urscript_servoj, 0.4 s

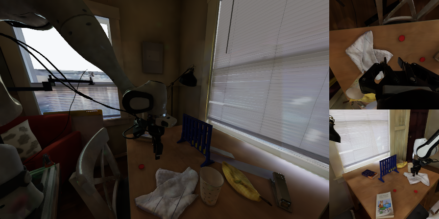R joints -17 11 -6 -137 3 147 4, 459 -190 124, -2 3 -100, 48 88 1, 46. Camera 196 -511 453, 69 69 -24, 71 -71 0
servoj([-0.2904, 0.1883, -0.1066, -2.3876, 0.0595, 2.5648, 0.0664])
rq_move(122)

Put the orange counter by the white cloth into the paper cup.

servoj([-0.2222, 0.1679, -0.0816, -2.5370, 0.0230, 2.7245, 0.1800])
rq_move(123)
